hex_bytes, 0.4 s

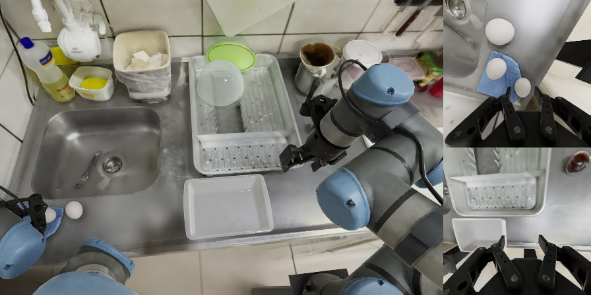R 232 581 271, -13 99 -1, 99 13 10, 77. L -462 702 101, -16 98 -7, 45 1 -89, 56. Camera 871, 5 87 49, 100 -6 0

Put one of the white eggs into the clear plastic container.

BA2C4C70F7A880A7F40057FC8058B7800800800603
